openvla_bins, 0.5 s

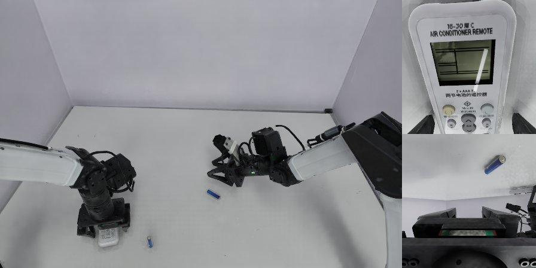R 40 103 792, -86 13 49, -34 57 -75, 43. L -242 254 699, -2 76 65, 98 -11 16, 76. Camera 671, 2 -76 -66

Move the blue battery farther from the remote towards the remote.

145 144 118 125 154 136 118 128 128 128 128 128 128 206
